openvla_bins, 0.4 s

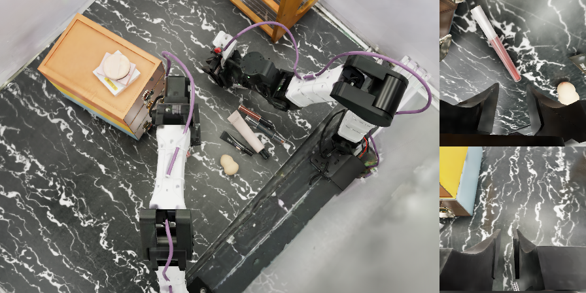R -31 -212 1248, -81 -42 40, 52 -83 18, 20. L -95 -14 1231, -1 4 100, 100 -8 1, 42. Camera 1264, 0 -20 -98

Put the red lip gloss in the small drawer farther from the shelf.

128 128 128 128 128 128 52 129 128 129 128 128 128 121
